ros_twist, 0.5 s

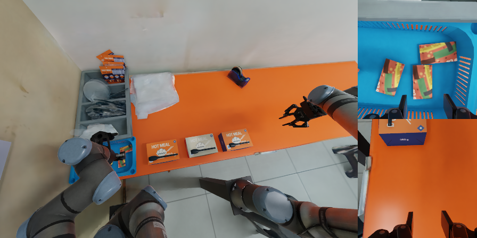R 340 -626 144, 0 34 -94, 100 0 0, 41. L 289 331 90, 0 0 -100, 5 -100 0, 52. Camera 190 88 777, 37 -15 -92, -18 -98 9

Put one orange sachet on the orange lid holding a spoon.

right_twist: {linear: {x: 0.000, y: 0.000, z: 0.000}, angular: {x: 0.00, y: 0.00, z: 0.00}}
right_gripper: {position: 0.040}
left_twist: {linear: {x: 0.005, y: 0.001, z: -0.097}, angular: {x: 0.00, y: 0.00, z: 0.00}}
left_gripper: {position: 0.052}
